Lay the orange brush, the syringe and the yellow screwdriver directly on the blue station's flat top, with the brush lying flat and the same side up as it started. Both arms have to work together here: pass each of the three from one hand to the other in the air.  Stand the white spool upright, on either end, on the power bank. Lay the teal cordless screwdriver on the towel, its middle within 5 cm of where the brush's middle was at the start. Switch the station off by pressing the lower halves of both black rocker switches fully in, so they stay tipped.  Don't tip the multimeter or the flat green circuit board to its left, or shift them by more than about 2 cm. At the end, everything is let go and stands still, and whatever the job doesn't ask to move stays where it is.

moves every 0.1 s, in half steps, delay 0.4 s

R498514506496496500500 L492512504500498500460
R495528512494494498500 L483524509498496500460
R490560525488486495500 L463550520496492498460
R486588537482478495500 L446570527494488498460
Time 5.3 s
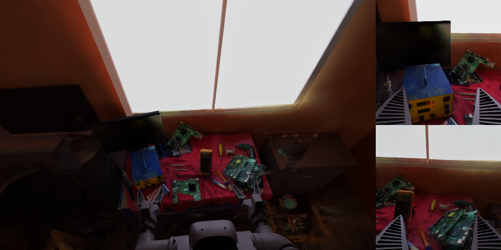C551 R571765352492537593599496510119e564714192 L439765346493537592600502506118e454713184

R481600549478474495460 L436584534494486498460e485578547
R481604555478472493460 L431590540494484498460e481580555
R483608557478472493460 L431596542494484498473
R485608557476472493460 L433594542494484496493
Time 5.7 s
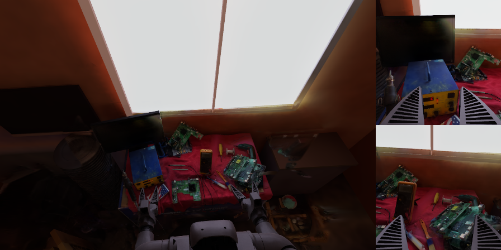C551 R570775355486544589598495518119e568723197 L435772348490540591599502510055e454719187

R487602555478474493468 L436586538496486496500
R485592553480474493492 L440580536496486498500
R490566537486482495500 L456556527498490498500
R498540530492488496500 L473532520498494498500
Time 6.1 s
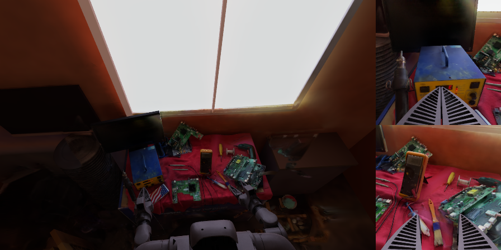C551 R566799363473559576593496537055e583744216 L421791354481545587598501521000e451734197

R495518514496494498500 L485514511
R500504506 L496504506
hold
hold
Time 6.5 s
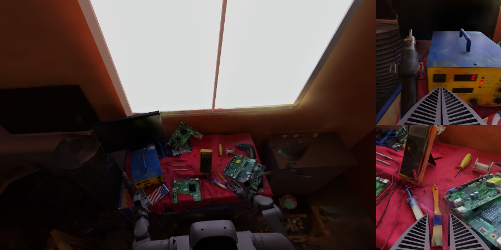C551 R564815371465569563586498550033e594753235 L411806360475548584596501528000e451744207

hold
L498500506
L497498512
L497498516
L495498516
L495502514
